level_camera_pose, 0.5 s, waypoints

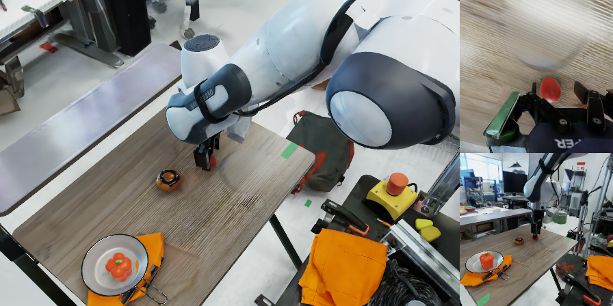R -48 794 640, 1 100 0, -27 0 -96, 69. Camera 830, 0 77 64, 100 0 0
R488698410501600500473500404069

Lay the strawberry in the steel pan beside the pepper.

R486701412500600500473501404068
